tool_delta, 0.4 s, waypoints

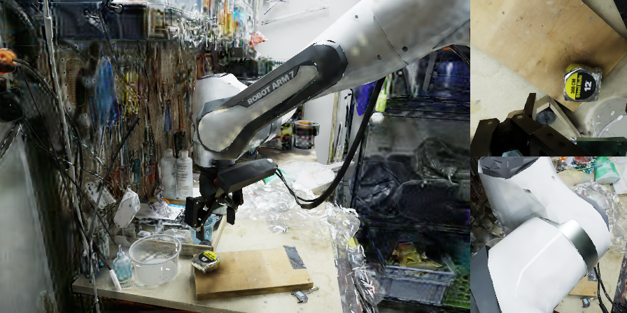R -35 394 632, 2 100 0, -70 1 -71, 90. Camera 506, 1 32 95, 100 -2 0

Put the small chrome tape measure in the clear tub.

R487514502498499504500
